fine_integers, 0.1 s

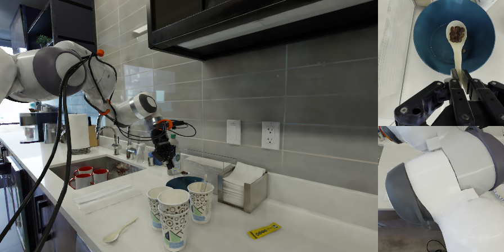R 679 174 126, 4 -46 -89, -100 -10 0, 8. Camera 127 -442 390, 73 67 -11, 67 -74 -2
67937,17411,12618,20592,-18653,4998,849

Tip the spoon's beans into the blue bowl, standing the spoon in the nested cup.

67614,17292,12503,20546,-18646,4970,0
